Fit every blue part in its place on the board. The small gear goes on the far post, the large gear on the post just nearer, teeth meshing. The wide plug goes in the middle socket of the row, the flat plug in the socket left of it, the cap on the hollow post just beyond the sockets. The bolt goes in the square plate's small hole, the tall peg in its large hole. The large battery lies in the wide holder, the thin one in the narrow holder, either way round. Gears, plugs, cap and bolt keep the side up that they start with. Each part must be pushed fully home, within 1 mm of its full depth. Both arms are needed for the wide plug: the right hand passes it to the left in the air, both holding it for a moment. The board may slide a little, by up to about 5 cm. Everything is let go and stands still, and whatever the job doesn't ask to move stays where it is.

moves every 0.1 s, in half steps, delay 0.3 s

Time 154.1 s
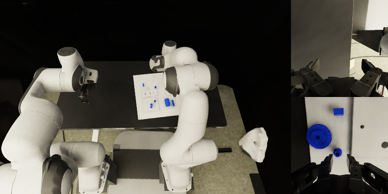C560 R536774454502600500513500401029e543645356 L420716375500600496504496400085e423628259

hold
hold
hold
hold
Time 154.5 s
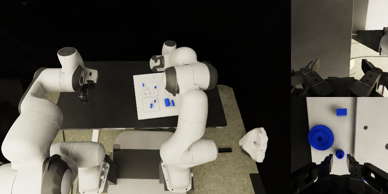C560 R536775455502600500513500401029e543646357 L420716375500600496504496400085e423628259

hold
hold
hold
hold
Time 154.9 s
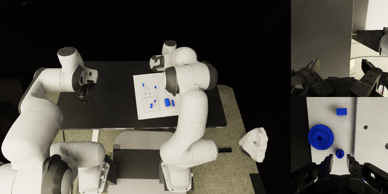C560 R536775455501600500513500401029e543646357 L420716375500600496504496400085e423628259

R500508500
R500516500
R500524500
R500526502
R500518504
R500510504
R500504504
R500504502
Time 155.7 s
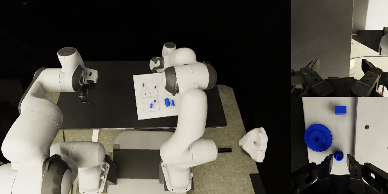C560 R536779455501600500513500401029e543648358 L420716375500600496504496400085e423628259

R500504502500500500470
R500504502500500500470
R500502504502500500473
R500502504502500500482
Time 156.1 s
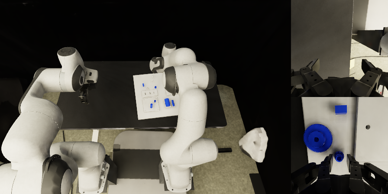C560 R536779455501600500513500401028e543648359 L420716375500600496504496400085e423628259

R500504502500500500486
R500502500500500500486
R500502500500500500486
hold
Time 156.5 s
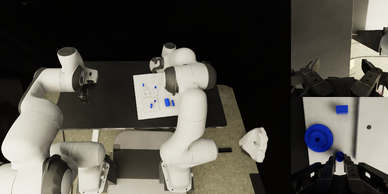C560 R536780455501600500513500401014e543648359 L420716375500600496504496400085e423628259

hold
R500494498
R500484498
R490468501500496500490
R482454505500494500490
R447456514500488500490
R422466520500484500490
R412482523498484498490
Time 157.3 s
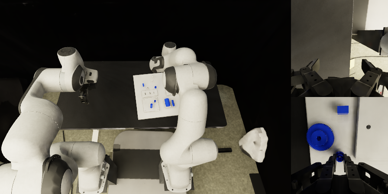C560 R535776456501600501515500401014e542647358 L420716375500600496504496400085e423628259

R422492524498486498490
R450502520500490498490
R465508513500492498490
R488510505
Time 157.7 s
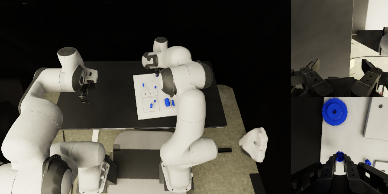C560 R519771459500600500526500403014e538648358 L420716375500600496504496400085e423628259

R496510504
R504504502
R502498504
R500494502
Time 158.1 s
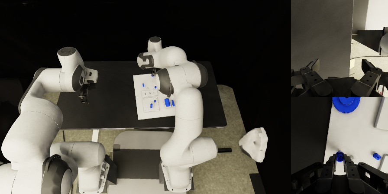C560 R513774461501600500531500405014e536651361 L420716375500600496504496400085e423628259

R500494502
R500494500
R500494500
R500494500
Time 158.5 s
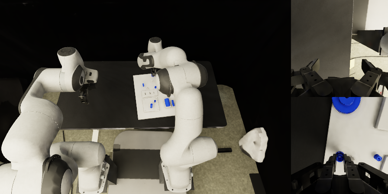C560 R513774461501600500531500405014e536652361 L420716375500600496504496400085e423628259

hold
hold
hold
hold
R500502500
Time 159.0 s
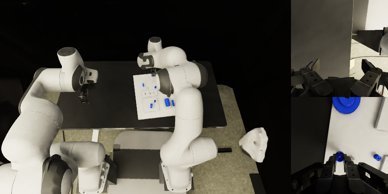C560 R513774461501600500531500405014e536652361 L420716375500600496504496400085e423628259

R500504500
R500506500
R500506500
R500506502
R498506502
R498508502
R500508502
R500506504
R500502504
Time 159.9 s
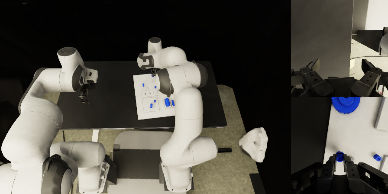C560 R513775461501600500531499405014e536652361 L420716375500600496504496400085e423628259

hold
hold
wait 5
R500506500
R500510500
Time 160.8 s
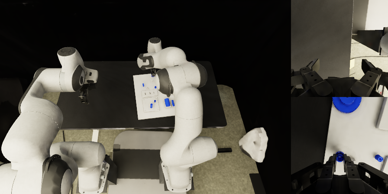C560 R513776461501600500531500405014e536653362 L420716375500600496504496400085e423628259

R500514500
R500512500
R500510500
R500510500
R500510500
R500508500
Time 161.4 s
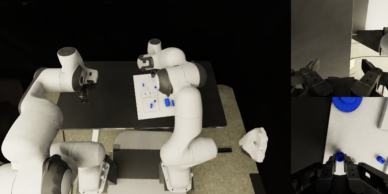C560 R513778461501600500531500405014e536654362 L420716375500600496504496400085e423628259

hold
hold
hold
hold
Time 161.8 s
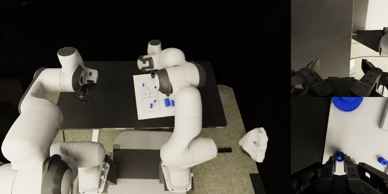C560 R513780461501600500531500405014e535654363 L420716375500600496504496400085e423628259

R500500500500500500514
R500500500500500500512
R500500500500500500512
R500498500500500500505
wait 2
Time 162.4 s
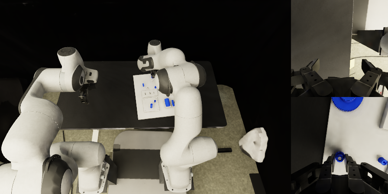C560 R513780461501600500531500405023e535654363 L420716375500600496504496400085e423628259

hold
hold
R502482500500500500520
R502466500500500500520
R536460505500492500517
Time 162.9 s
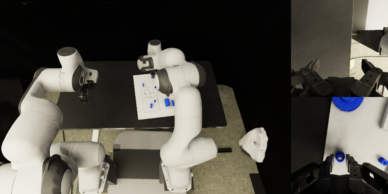C560 R513780462501600500531500405026e536654363 L420716375500600496504496400085e423628259

R567466511500484500510
R601486518500478502500
R605496520498476502500
R585502518498480502500
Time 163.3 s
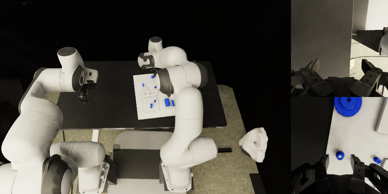C560 R517773462502600501534500406045e537652361 L420716375500600496504496400085e423628259

R571506519500484502500
R547512514500488502500
R535514509500490502500
R515514507500492500500
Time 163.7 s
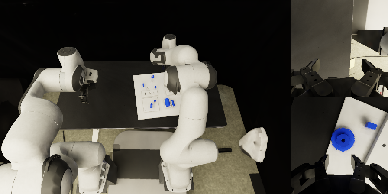C560 R537772466501600500548499412046e546652362 L420716375500600496504496400085e423628259

R508514507
R502510504
R500504504
hold
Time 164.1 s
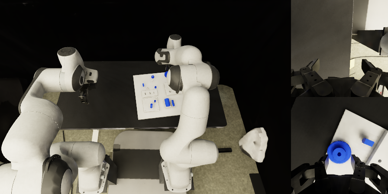C560 R544774467501600500553499415046e549653363 L420716375500600496504496400085e423628259

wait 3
R500508502
R502516502
R502524502
R500522502
R500514500
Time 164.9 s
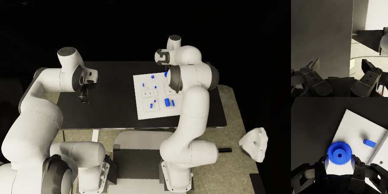C560 R544776468501600500554499416046e549654364 L420716375500600496504496400085e423628259

R500508500
R500504500
hold
R500502502500500500460
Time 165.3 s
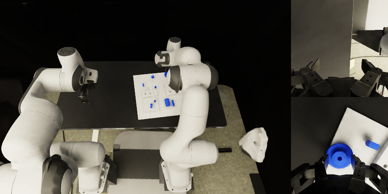C560 R544780468501600500554499416046e549656365 L420716375500600496504496400085e423628259

R500502500500500500460
R500502500500500500460
R500500500500500500465
R500500500500500500469
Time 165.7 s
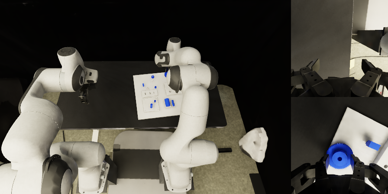C560 R544780468501600500554499416040e549657366 L420716375500600496504496400085e423628259

R500500500500500500469
R500492500500500500469
R500482500
R490468495500496500490
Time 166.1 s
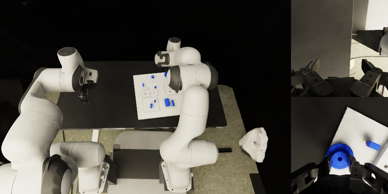C560 R544780468501600500554499416031e549656365 L420716375500600496504496400085e423628259

R481458489500494500490
R448462470500488500490
R425468456500484500490
R404480447498482500490
R402486448500480500490
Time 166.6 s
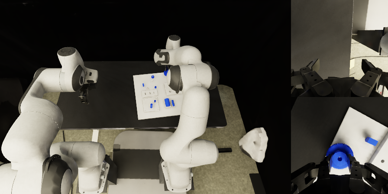C560 R541774467501600501557500418031e548653363 L420716375500600496504496400085e423628259

R415496453500482500490
R425504458500486500490
R452510470500490498490
R467516481500492498490
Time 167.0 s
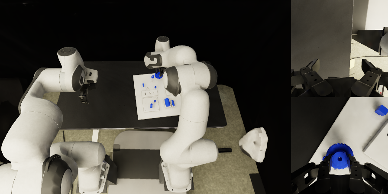C560 R522770457500600500568500427031e543647358 L420716375500600496504496400085e423628259

R489516491
R498516498
R502508502
hold
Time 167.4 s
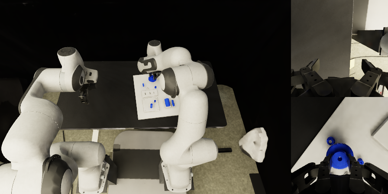C560 R511773451501600500573499432031e539646356 L420716375500600496504496400085e423628259

hold
hold
hold
hold
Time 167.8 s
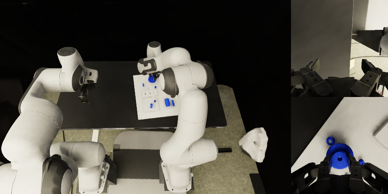C560 R511774451501600500573499432031e539646357 L420716375500600496504496400085e423628259

R500502500
R500504500500498500490
R500504500
R500506500
R500504500
R500506502
R500506502
R500508502
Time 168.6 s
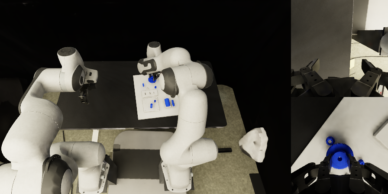C560 R512775451501600500574499433031e539647357 L420716375500600496504496400085e423628259

R500504502
hold
hold
hold
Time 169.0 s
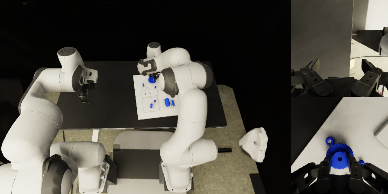C560 R511776451501600500574499433031e539647357 L420716375500600496504496400085e423628259

hold
R500504500
R500508500
R500508500
R500506500
R500504500
hold
R500506500
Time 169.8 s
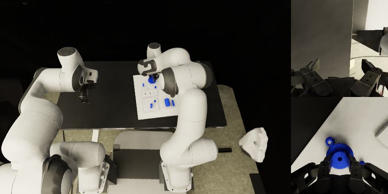C560 R511777451501600500574499433031e539648358 L420716375500600496504496400085e423628259

R500506500
hold
hold
hold
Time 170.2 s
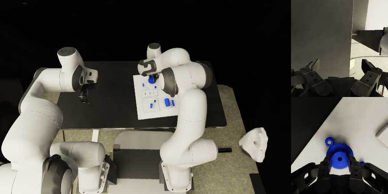C560 R512778451501600500574499433031e539648358 L420716375500600496504496400085e423628259

hold
R500502500
R500506500
R500508500
R500510500
R500508502
R500508502
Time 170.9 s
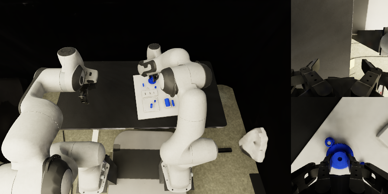C560 R512779451501600500574499433031e539648359 L420716375500600496504496400085e423628259

R500504502
hold
hold
hold
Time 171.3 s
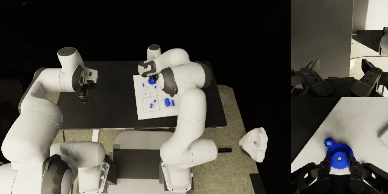C560 R512780451501600500574499433031e539649359 L420716375500600496504496400085e423628259

R500500500500500500514
R500500500500500500513
R500500500500500500513
R500500500500500500507
hold
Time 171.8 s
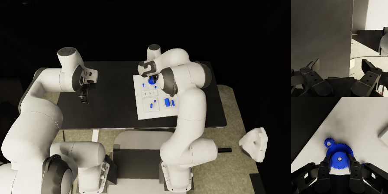C560 R512780451501600500574499433033e539649359 L420716375500600496504496400085e423628259

hold
R500486500500500500484
R500472500500500500484
R510462475500488500486
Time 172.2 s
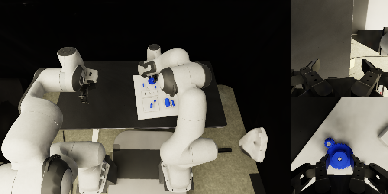C560 R512780451501600500574499433043e539649359 L420716375500600496504496400085e423628259

R518462451500476502495
R525480436500474502500
R527492440500476502500
R517502455500480500500
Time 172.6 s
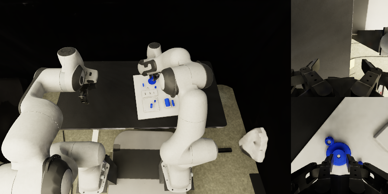C560 R512775449502600500578499437027e540646356 L420716375500600496504496400085e423628259

R511502467500486500500
R507502481500490500500
R505506486500494502500
R505504492
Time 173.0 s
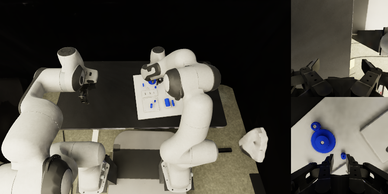C560 R517774439501600500587499451027e543639350 L420716375500600496504496400085e423628259

R500500496
hold
hold
hold
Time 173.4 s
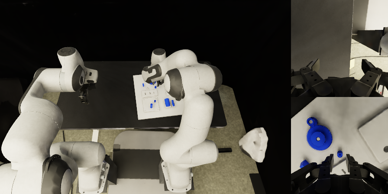C560 R518775437501600500589499454027e543639349 L420716375500600496504496400085e423628259

hold
hold
hold
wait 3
R500508498
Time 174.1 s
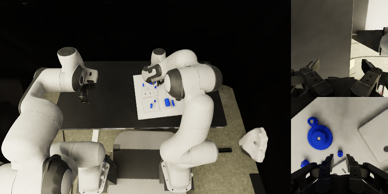C560 R518774437501600500589500454027e544639349 L420716375500600496504496400085e423628259

R500516498
R500526500
R502532504
R502526506
R502518506
R500510506
R500510504
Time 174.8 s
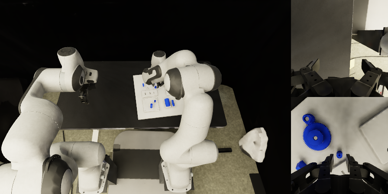C560 R518779436500600500589500454027e544640351 L420716375500600496504496400085e423628259

R500508504
R500504504
R500502504502500498473
R502502504502500498473
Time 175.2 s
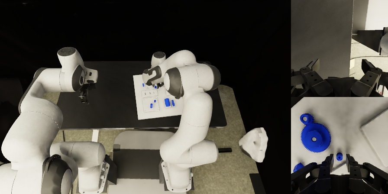C560 R518781436500600500589500454027e543641352 L420716375500600496504496400085e423628259

R500504502500500500476
R500502500500500500484
R500502500500500500488
R500502500500500500488
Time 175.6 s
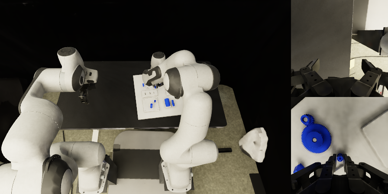C560 R518781437501600501589500454014e543642352 L420716375500600496504496400085e423628259

R500494500500500500488
R500484500
R490470497500494500490
R478456494500488500490
R449462488500484500490
R431474483498480500490
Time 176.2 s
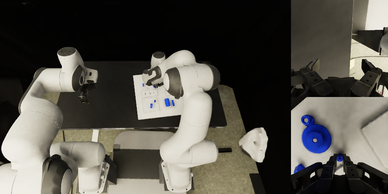C560 R518780437501600501589500455012e543641352 L420716375500600496504496400085e423628259

R437492485498482500490
R456500493500486500490
R488510501500494500490
R496516500
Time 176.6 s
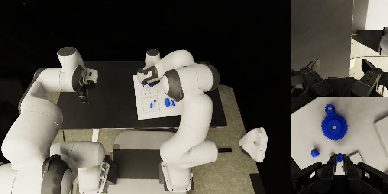C560 R507774434500600500594500466012e541639349 L420716375500600496504496400085e423628259

R500506502
hold
R500494500
R500496500
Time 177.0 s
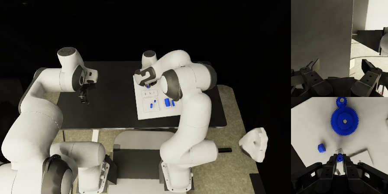C560 R503776434500600500595500470012e540640350 L420716375500600496504496400085e423628259

hold
hold
hold
hold
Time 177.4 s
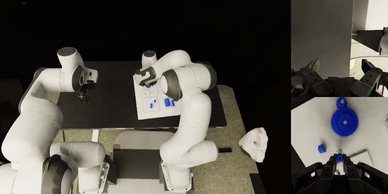C560 R503776434500600500595500470012e540640350 L420716375500600496504496400085e423628259

R500502500
hold
R498504500
hold
R500504500
R500504502
R500504502
R500504502
R500504500
R500506500
R500506500
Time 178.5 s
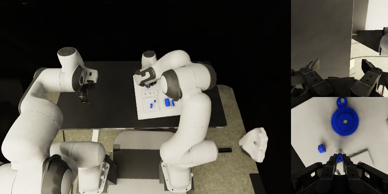C560 R503777434500600500595500470012e540640350 L420716375500600496504496400085e423628259

R500504500
hold
hold
hold
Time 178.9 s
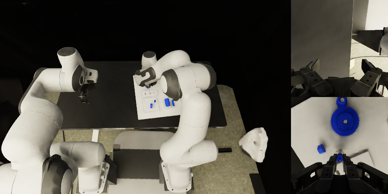C560 R503778434500600500595500470012e540641351 L420716375500600496504496400085e423628259

hold
R500502500
R500504500
R500506500
R500506500
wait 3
R500502500502500500514
